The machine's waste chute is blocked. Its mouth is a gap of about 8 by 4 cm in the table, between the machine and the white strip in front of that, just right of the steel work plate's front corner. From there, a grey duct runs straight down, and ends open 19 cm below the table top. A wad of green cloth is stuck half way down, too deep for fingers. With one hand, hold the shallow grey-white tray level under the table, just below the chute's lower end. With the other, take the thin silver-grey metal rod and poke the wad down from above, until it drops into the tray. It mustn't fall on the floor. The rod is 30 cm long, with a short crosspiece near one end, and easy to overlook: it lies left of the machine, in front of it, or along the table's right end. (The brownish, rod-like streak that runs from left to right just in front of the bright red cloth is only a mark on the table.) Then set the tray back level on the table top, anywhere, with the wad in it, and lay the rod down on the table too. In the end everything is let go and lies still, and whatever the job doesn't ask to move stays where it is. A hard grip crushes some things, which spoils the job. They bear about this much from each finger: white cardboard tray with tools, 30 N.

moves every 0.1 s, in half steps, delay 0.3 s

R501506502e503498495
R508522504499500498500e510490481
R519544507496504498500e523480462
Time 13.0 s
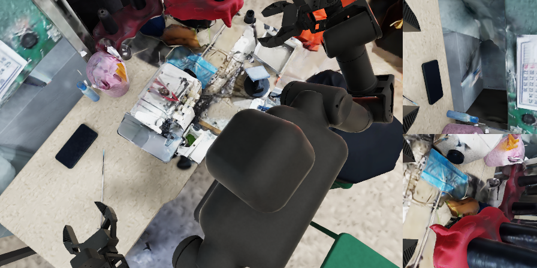C578 R542699383421559515519501598095e627701315 L413700241438529573576500565095e519720176

R532562510493506498500e532468445
R549572511492510499500e536454433
R564576514493516501500e538442424
R582574517496524501500e535432421
R598568517497530500500e531424422
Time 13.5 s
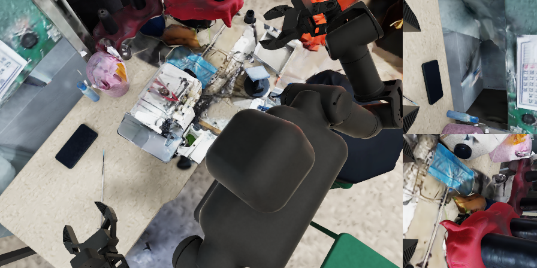C578 R547707386421559516522502598095e631696307 L413700241438529573576500565094e519720176

R611556517498532501500e524418430
R615542516502532499500e518420438
R614530514502532496500e512428448
R593516508503526497500e506444464
R561510504503516497500e502464477
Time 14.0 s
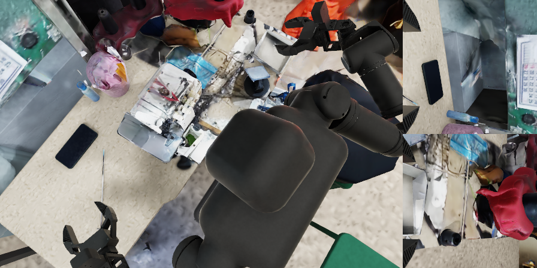C578 R569722391425557535544503590095e638680289 L413700241438529573576500565094e519720176

R526506499499506498500e501486492
R504502499
hold
hold
hold
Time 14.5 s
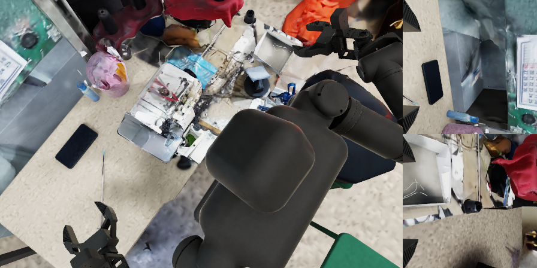C578 R585725393433557547557500582095e640669282 L413700241438529573576500565094e519720176

R495504504503500503491
R491510508504500505491
R486516512505500506482
R484518516506500508482e505504519
R483518517506500510482e507500523
R492518506501500504482
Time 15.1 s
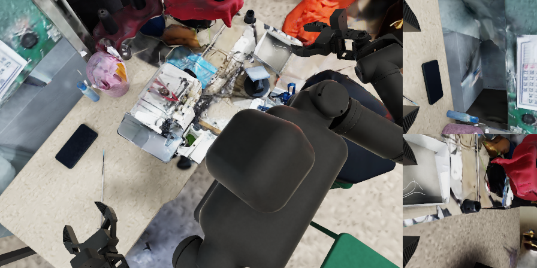C578 R584726394432555548557500582087e639671283 L413700241438529573576500565094e519720176

R494514508501502504482
R488512513505500506482
R488516513505500506482e504502520
R488514510504500507482e508494522
R494516505501500504484
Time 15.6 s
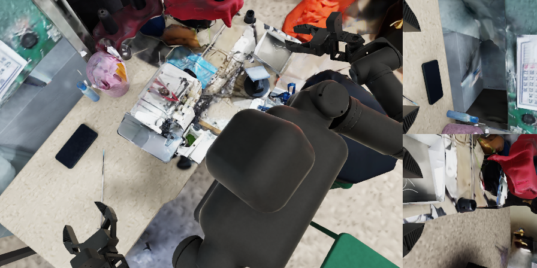C578 R581729398429549550557500582058e640673286 L413700241438529573576500565094e519720176

R497514505501502502489
R494512505503500503494
R493512504e506494516
R494512505e508488519
R498512501
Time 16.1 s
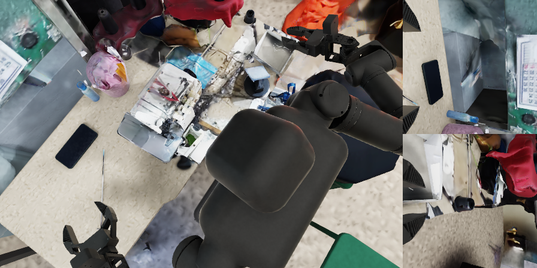C578 R578733400427544552558500582035e640675290 L413700241438529573576500565094e519720176

R498510501501500502500
R498506501
R497506500e505490512
R497506500e507484515
R502512499
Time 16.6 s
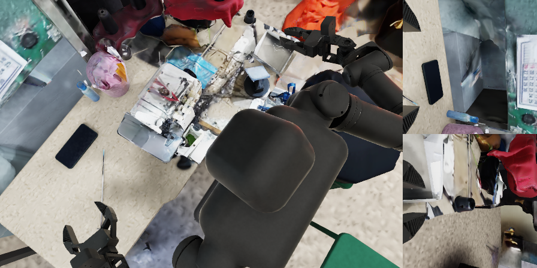C578 R577735401426543552557500582034e641675292 L413700241438529573576500565094e519720176

R502510499
R500506500
R496504501
R498506501e503490510
R498506501e505488512
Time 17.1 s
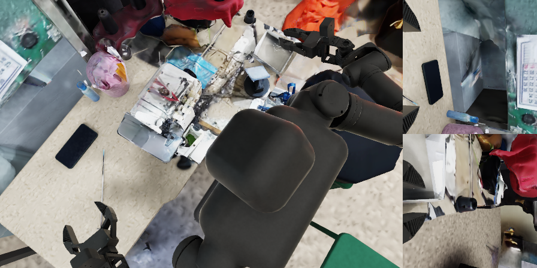C578 R577736401426542552557500582034e641673294 L413700241438529573576500565094e519720176

R502508499
R502506499
R500506500
R500506500
R497506500
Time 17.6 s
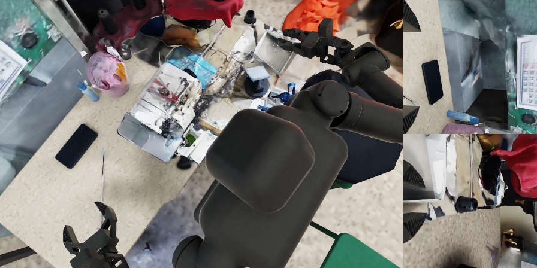C578 R576737402426542552557500582034e642673296 L413700241438529573576500565094e519720176

R497506500
R498504501e502494509
R498502501500500500491e504492507
R502502499500500500491
R502502499500502500482
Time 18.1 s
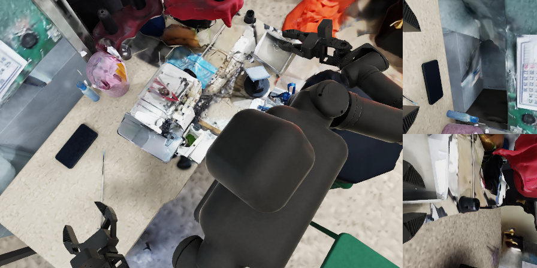C578 R576739402426542552557500582034e642673296 L413700241438529573576500565094e519720176

R502502499500502500482
R499502498500500500485
R500500500500500500488
R500500500500500500490
R500500500500500500493
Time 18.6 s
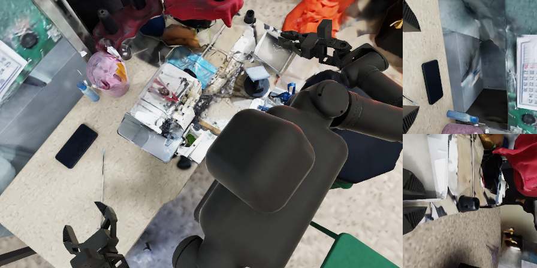C578 R576739402426542553558500582014e642673297 L413700241438529573576500565094e519720176

hold
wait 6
R500488500
R500476500
R500474500
R502474499
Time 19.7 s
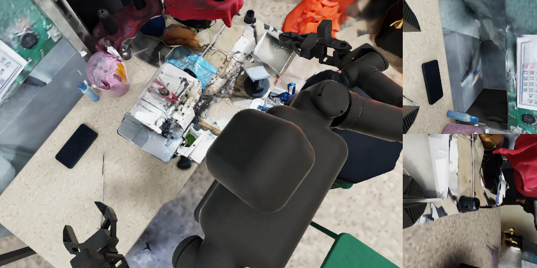C578 R576739402426542552558500582004e642672297 L413700241438529573576500565094e519720176

R502472496
R502470496
R502470496
R500470497
R499470496e504466499
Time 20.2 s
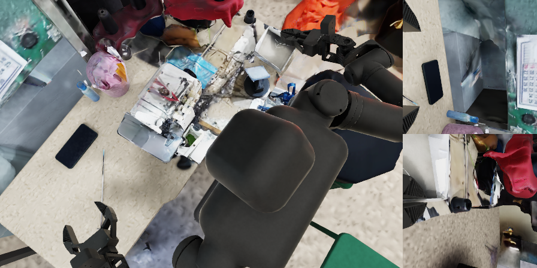C578 R576732401426542552558500582004e643668296 L413700241438529573576500565094e519720176

R500480497e504470502
R501482492
R500478487
R500474484500502500496
R500474484
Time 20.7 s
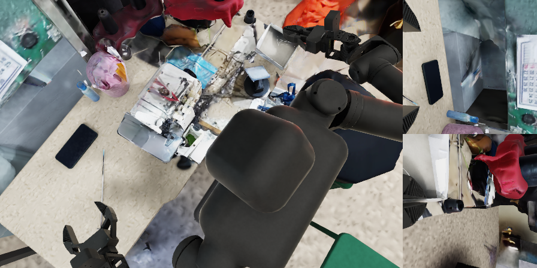C578 R576726400426542552558500582004e644661294 L413700241438529573576500565094e519720176

R500474484500502500496
R500474484e501458492
R500476484500502500496e500452494
R498488488
R498486488
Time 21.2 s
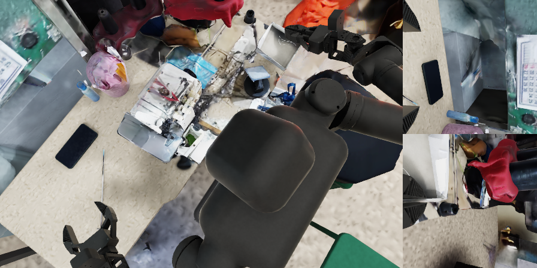C578 R576719397426542553559500581004e643656290 L413700241438529573576500565094e519720176

R499480483500502500496
R499478480500504500496e494458487
R499478480e494452492
R498482476
R499480477499502498496
